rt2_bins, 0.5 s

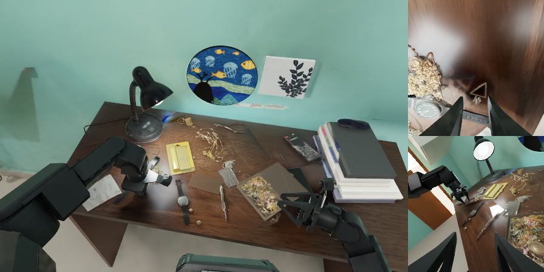R 405 -188 132, 40 91 -9, 76 -38 -53, 46. L 464 238 20, 1 2 -100, -99 11 -1, 30. Camera 35 25 811, 65 2 -76, 7 -100 3

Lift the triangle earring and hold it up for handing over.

0 128 128 128 128 128 128 139 128 129 126 129 128 128 179
